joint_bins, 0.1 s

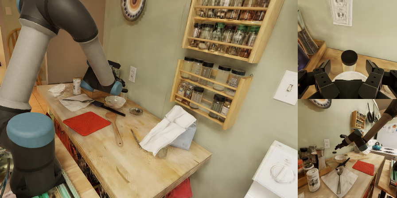R joints -156 -65 118 -196 -98 6, 576 363 162, 78 20 -60, 24 -97 -1, 70. Camera -90 -532 534, 69 62 -38, 71 -68 17

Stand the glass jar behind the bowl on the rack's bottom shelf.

128 129 127 128 128 128 211
